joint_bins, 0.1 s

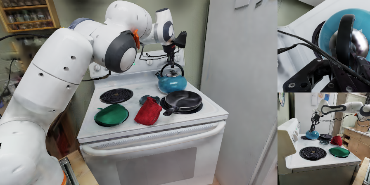R joints -12 41 36 -65 -28 124 -97, 827 156 190, 40 8 -91, -80 -46 -39, 26. Camera 73 -405 443, 56 71 -43, 76 -65 -9

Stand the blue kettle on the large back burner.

131 129 128 135 128 123 128 0
